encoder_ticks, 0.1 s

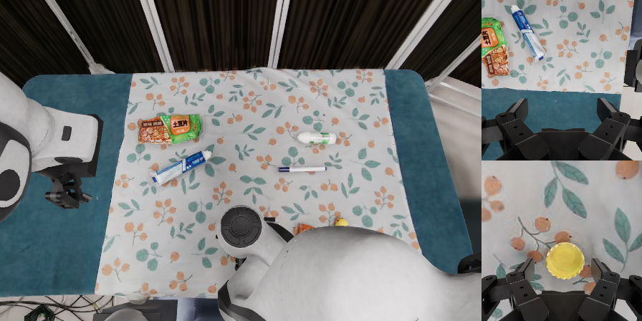R joints 14 2 27 -171 -8 172 94, 229 -38 26, 0 0 -100, -100 1 0, 70. L joints 0 -41 1 -153 1 113 44, 334 253 308, 2 0 -100, -100 -2 -2, 85. Camera 157 -37 853, 35 0 -94, 0 -100 0
2205,2071,2352,107,1958,4009,3117,70,2045,1580,2054,306,2055,3335,2547,85

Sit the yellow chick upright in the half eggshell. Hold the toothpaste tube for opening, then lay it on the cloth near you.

2203,2060,2366,105,2002,4001,3081,70,2045,1580,2054,306,2055,3335,2547,85
